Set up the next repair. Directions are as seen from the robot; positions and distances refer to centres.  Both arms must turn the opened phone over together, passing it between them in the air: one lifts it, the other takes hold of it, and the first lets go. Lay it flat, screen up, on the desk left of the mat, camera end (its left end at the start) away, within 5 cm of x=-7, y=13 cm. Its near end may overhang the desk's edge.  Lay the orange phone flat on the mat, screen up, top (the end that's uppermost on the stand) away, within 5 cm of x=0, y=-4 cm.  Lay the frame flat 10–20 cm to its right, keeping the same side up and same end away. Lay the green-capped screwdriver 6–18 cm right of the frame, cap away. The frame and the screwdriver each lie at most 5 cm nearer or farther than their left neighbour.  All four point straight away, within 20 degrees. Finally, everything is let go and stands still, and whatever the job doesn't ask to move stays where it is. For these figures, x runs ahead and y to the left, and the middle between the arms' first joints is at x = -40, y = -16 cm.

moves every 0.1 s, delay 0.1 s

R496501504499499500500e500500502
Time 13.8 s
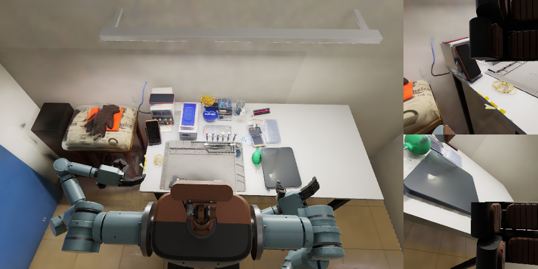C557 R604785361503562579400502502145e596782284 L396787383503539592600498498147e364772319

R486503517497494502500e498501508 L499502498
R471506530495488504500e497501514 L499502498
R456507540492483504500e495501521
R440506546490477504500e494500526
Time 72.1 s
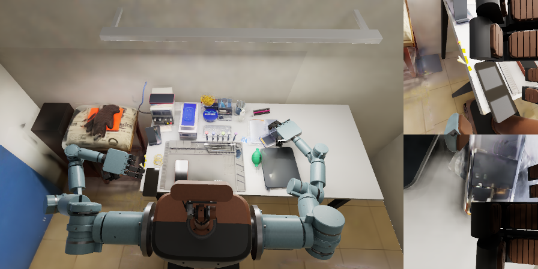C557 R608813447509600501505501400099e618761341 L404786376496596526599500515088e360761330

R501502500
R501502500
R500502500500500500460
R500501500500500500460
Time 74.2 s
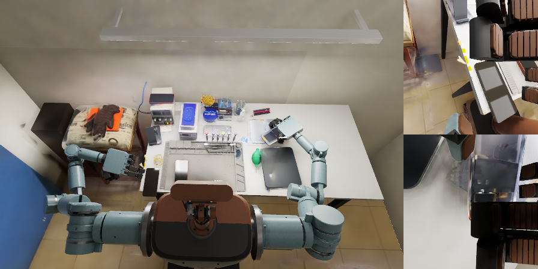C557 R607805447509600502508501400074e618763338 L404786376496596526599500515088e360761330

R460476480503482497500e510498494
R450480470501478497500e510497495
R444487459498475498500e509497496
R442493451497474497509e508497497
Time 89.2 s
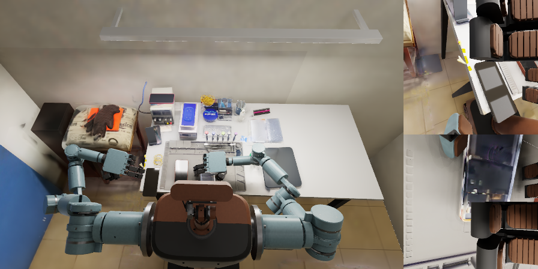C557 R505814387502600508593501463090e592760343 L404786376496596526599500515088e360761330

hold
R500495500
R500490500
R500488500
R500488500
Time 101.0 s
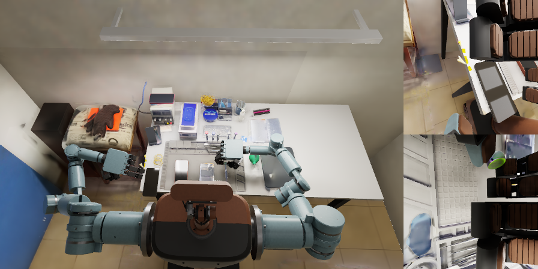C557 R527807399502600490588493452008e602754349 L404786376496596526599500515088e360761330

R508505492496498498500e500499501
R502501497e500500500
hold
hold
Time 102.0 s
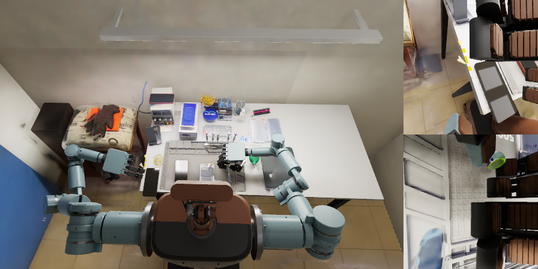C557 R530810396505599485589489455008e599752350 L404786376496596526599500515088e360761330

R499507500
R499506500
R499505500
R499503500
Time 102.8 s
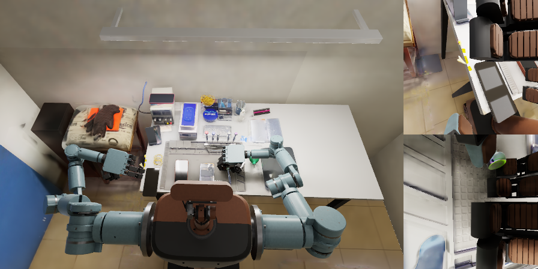C557 R530815395505599485589489455008e594750352 L404786376496596526599500515088e360761330

R500501500500499501528e502505498
R499500501500500501528e501504499
R499499501500500501510
hold
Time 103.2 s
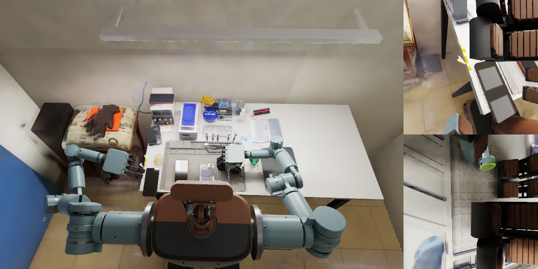C557 R530815395504599485589490456030e595751352 L404786376496596526599500515088e360761330

hold
hold
hold
R500495500
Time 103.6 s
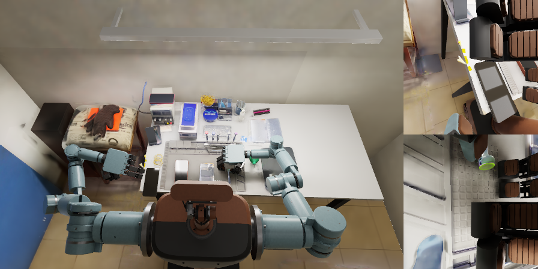C557 R530815395504599485589490456031e595751352 L404786376496596526599500515088e360761330

R500490500
R500488500e512525481
R501488500e514528479
R503496501
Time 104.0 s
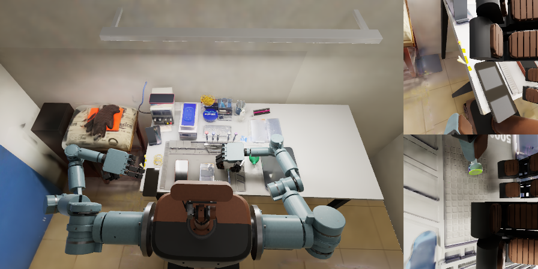C557 R529810395503599484590490457031e596755349 L404786376496596526599500515088e360761330

R502499502
R501500502
R502500502
R502500502
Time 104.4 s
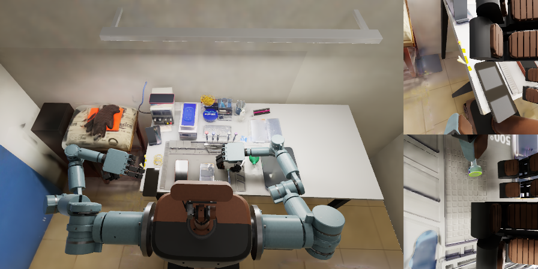C557 R529809395504599485590490457031e598757347 L404786376496596526599500515088e360761330

R502501502
hold
hold
hold
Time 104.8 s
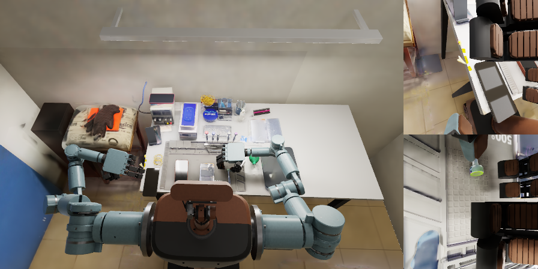C557 R529809395504599485590490457031e598758347 L404786376496596526599500515088e360761330

R501494500500501499500
R503488500499502499500
R504488500499502500500
R503490500500502500500
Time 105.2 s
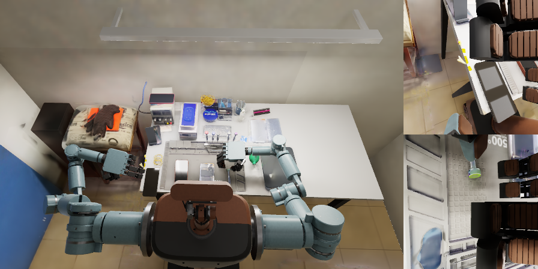C557 R530806395504599484589489455031e600759345 L404786376496596526599500515088e360761330

R504491500500503500510
R506490500499503500510
R508489500499502499505
R508489500499503499500
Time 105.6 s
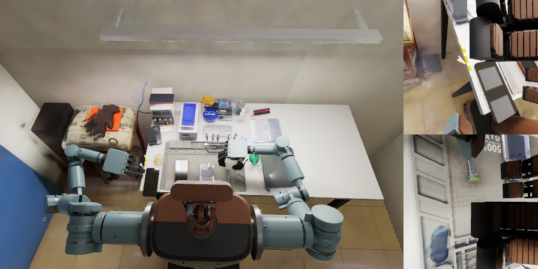C557 R532801395503598482587488451040e604762342 L404786376496596526599500515088e360761330

R506492501
R508494501500502500516
R511492500499503500516
R512492500499503500507
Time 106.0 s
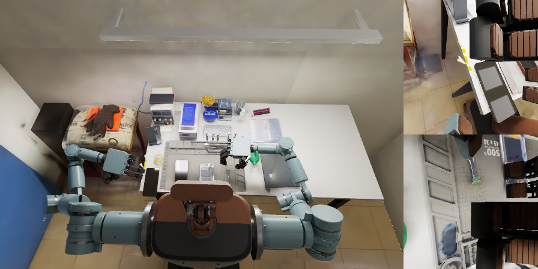C557 R535797395503598480585487448052e608764339 L404786376496596526599500515088e360761330

R511493501499503500500
R511493501499503499500
R508494500
R509496500500502500518
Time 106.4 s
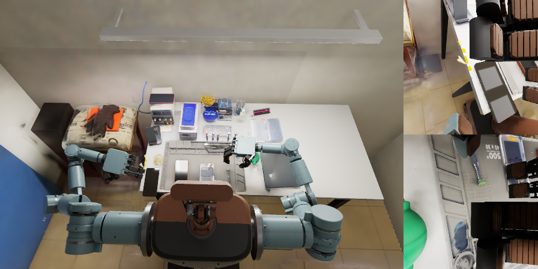C557 R540793395503598478582485445055e612764337 L404786376496596526599500515088e360761330

R512496500499503500518
R514496500499503499507
R514496501
R513496501499502500500
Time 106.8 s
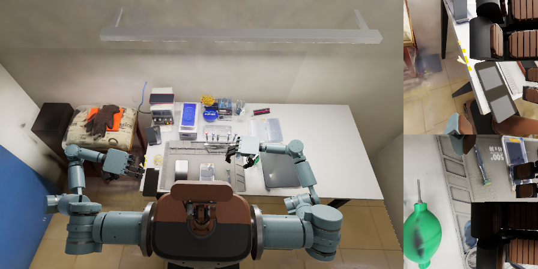C557 R545792395503597477580484442072e616765335 L404786376496596526599500515088e360761330

R513496501499503500500
R510497501
R510498500499502500518
R513498500499503500518
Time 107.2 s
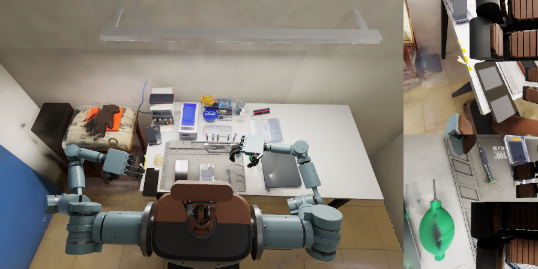C557 R550790395502597476578483440077e619765334 L404786376496596526599500515088e360761330

R514499500499503499508
R514499500499503499500
R514499501499503500500
R514499501
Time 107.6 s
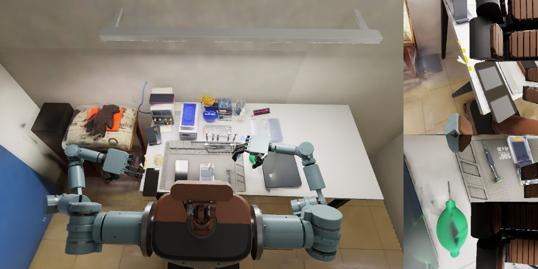C557 R555789395502597474575482437089e622765332 L404786376496596526599500515088e360761330

R512498500499502500500
R512499500499503500517
R514501501499503499517
R514501500499503499508
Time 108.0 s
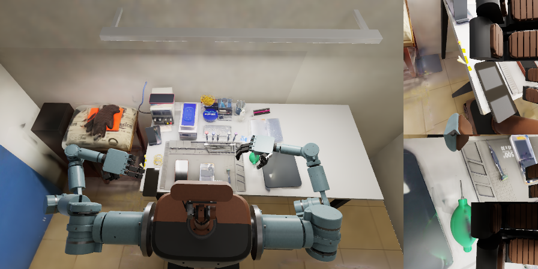C557 R560789395501596473573481435098e625764330 L404786376496596526599500515088e360761330

R514501500499503500500
R514501500
R515500501499503500500
R510500501
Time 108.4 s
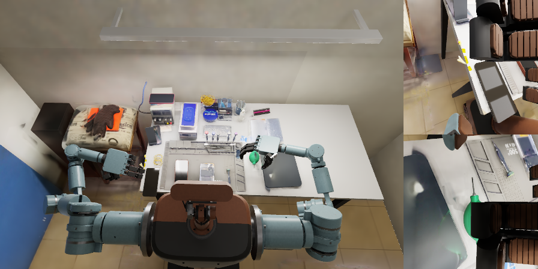C557 R567789395500596471570479432105e628764328 L404786376496596526599500515088e360761330

R510502500499502499506
R512502500499503499506
R512502500499503500500
R511502500
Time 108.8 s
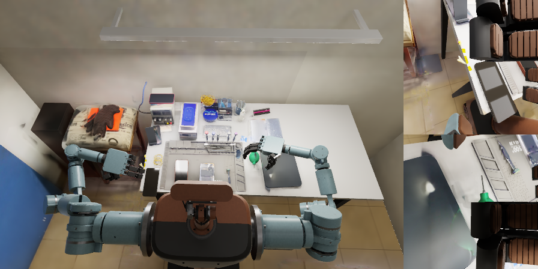C557 R572790395499595469568478430110e631764326 L404786376496596526599500515088e360761330

R510502500499502500500
R509502500
R507502500500502499500
R506501501499502499500
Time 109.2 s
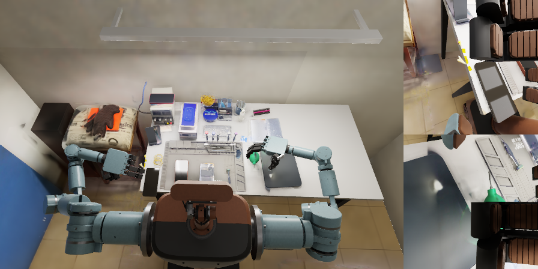C557 R575790395498595468565477428110e632764324 L404786376496596526599500515088e360761330

R506502500499502500500
R506502500
R505502500499501500500
R504501500499502500500
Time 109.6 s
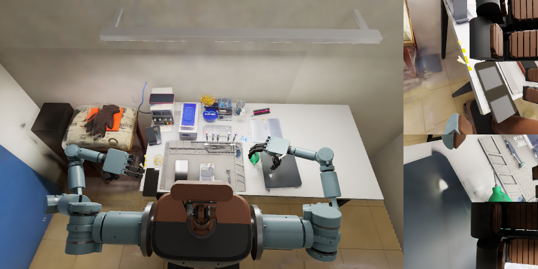C557 R578791395498594467563476427111e633764323 L404786376496596526599500515088e360761330

R505501500
R505502500
R503502501499501499500
R503501500
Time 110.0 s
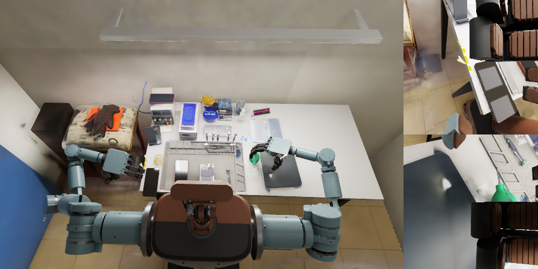C557 R580792395497594466562475426111e634764322 L404786376496596526599500515088e360761330

R503501500500501500500
R502501500
R502501500
R502501500500501500500
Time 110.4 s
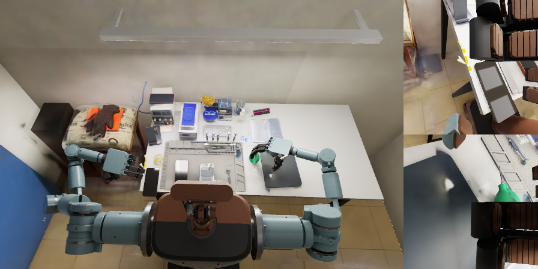C557 R581792394497594466561474425111e634764322 L404786376496596526599500515088e360761330

R502501500
R502501500500501500500
R502501500
R503502500499501500500
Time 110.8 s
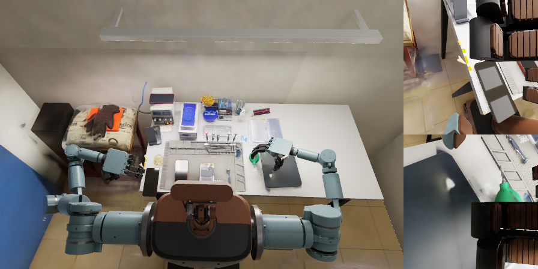C557 R581793394497594466561475425111e635764321 L404786376496596526599500515088e360761330

R503501500
R502501500500501500500
R502501501
R502501500499501499500
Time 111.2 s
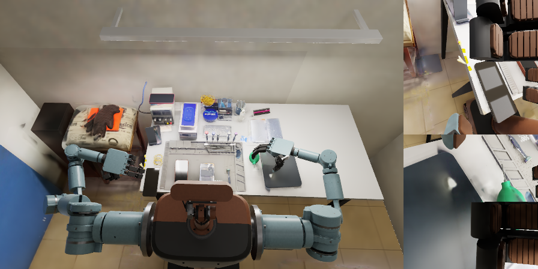C557 R582793394496594465560474424111e635764321 L404786376496596526599500515088e360761330

hold
hold
hold
hold
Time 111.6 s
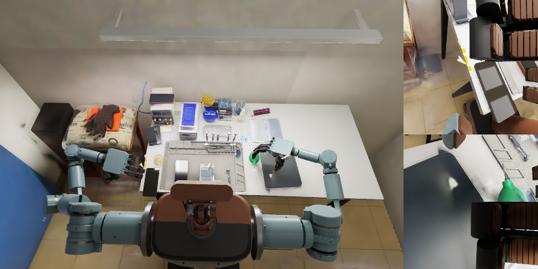C557 R583793394496593465559473423111e635764320 L404786376496596526599500515088e360761330

hold
R501502501
R500504501
R499508501
R499511502
R499509502
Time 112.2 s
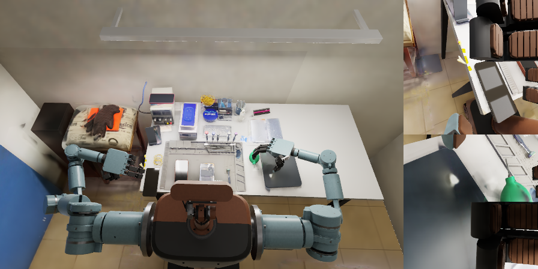C557 R583795395497594465558473423111e635764321 L404786376496596526599500515089e360761330

R499507501
R499505501
R499504500
R500502500
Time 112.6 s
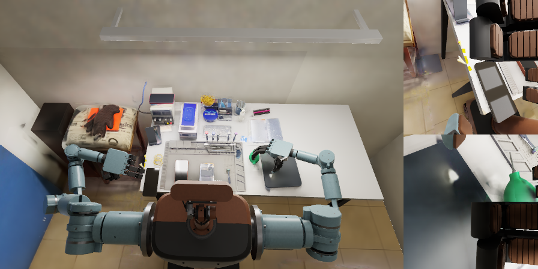C557 R583799396497593464558473423111e633765321 L404786376496596526599500515089e360761330

R500501500
R502501498
R504500496
R505500495
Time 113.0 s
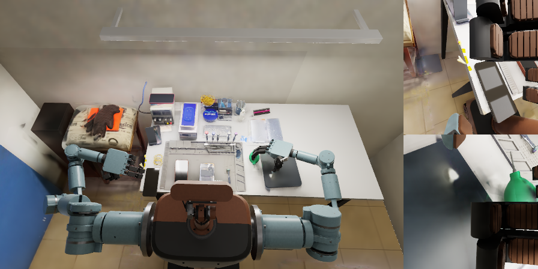C557 R583799395496594465558473423111e633765321 L404786376496596526599500515089e360761330

R505500495
R505500495
R505500495
R505500495
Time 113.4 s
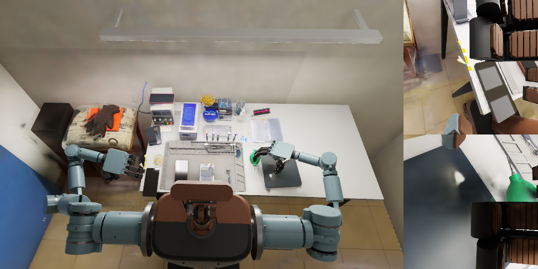C557 R585799393496593465558473423111e635765319 L404786376496596526599500515089e360761330

R505501494
R505501494
R505501495
R505501495
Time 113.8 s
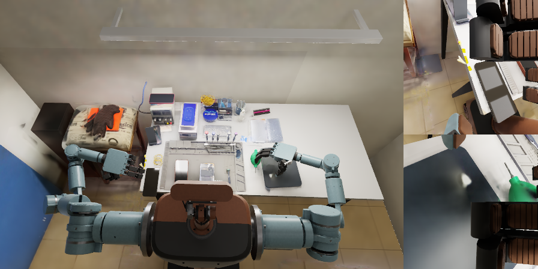C557 R587799391496593465558473423111e636765317 L404786376496596526599500515089e360761330

R505501495
R503500497
R500498499
R500497500
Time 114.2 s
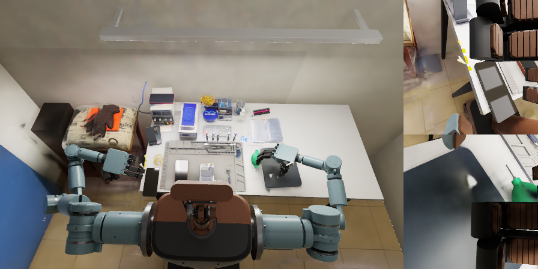C557 R589800389496594465558473423111e637765315 L404786376496596526599500515089e360761330

R500496500
R500492500
R500489500
R500488500
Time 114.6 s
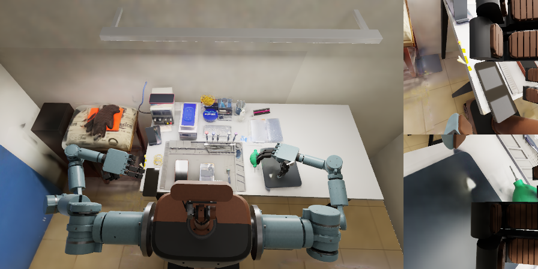C557 R589797389496593464558473423111e638765315 L404786376496596526599500515089e360761330

R500487500
R501493500
R501492501
R500488500
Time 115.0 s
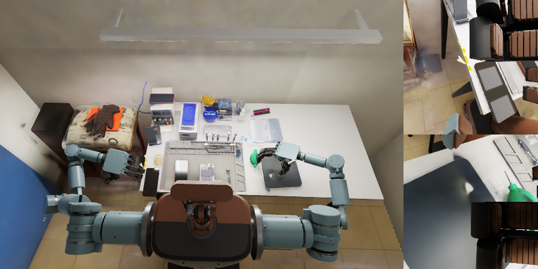C557 R589792388496593464558473423111e639764315 L404786376496596526599500515089e360761330

R500493500
hold
hold
hold
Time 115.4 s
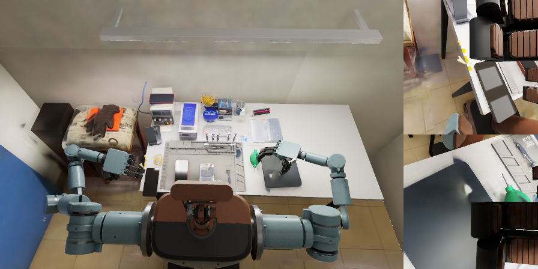C557 R589790388497593464558473424111e639763315 L404786376496596526599500515089e360761330

R495502504
R491504507
R494503504
R494504503
R492507505
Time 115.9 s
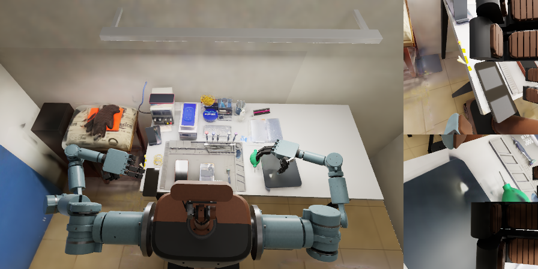C557 R587791390497593464558473423111e638764317 L404786376496596526599500515089e360761330

R493506505
R495508504
R496510503
R497507502
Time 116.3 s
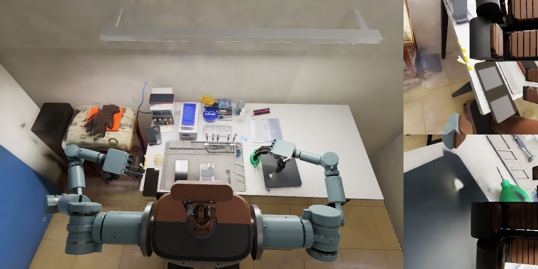C557 R584795392497593465558473423111e636765318 L404786376496596526599500515089e360761330

R499506500
R500508500
R499505500
R499503500
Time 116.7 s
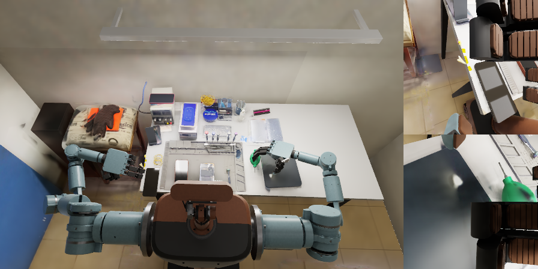C557 R584798393497593465558473423111e635765319 L404786376496596526599500515089e360761330

R500505500
R500504500
R500503500
R503502499
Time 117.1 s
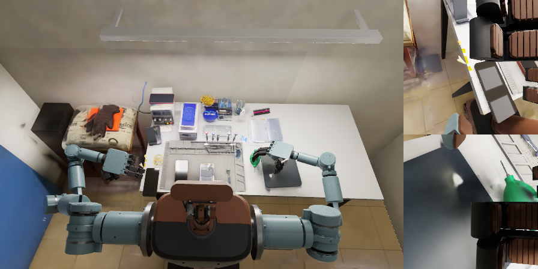C557 R584799393497593465558473423111e634766319 L404786376496596526599500515089e360761330

R505500498
R503499499
R503500499
R504500498
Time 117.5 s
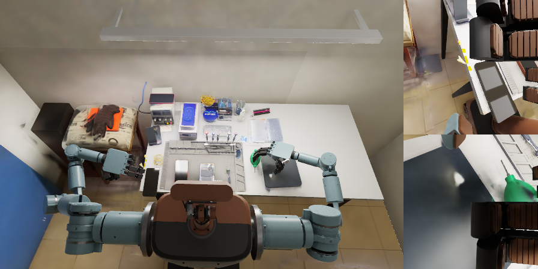C557 R584799393496594465558473423111e635766318 L404786376496596526599500515089e360761330

R504500499
R504500499
R504500499
R503500499
